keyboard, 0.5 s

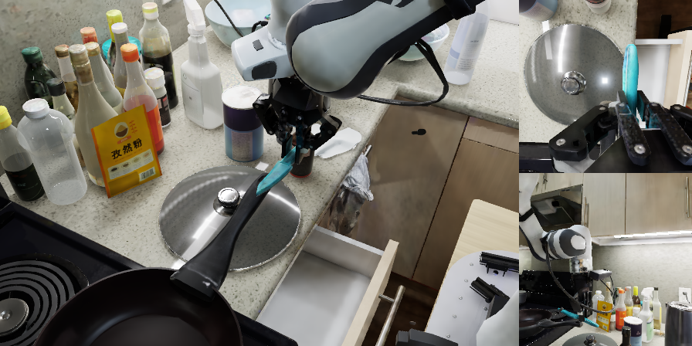R 53 482 572, 0 100 9, 88 5 -48, 19. Camera 669, 0 68 74, 100 0 0

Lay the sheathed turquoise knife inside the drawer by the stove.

> d28 f45 s23 k3 e4 l1 x19
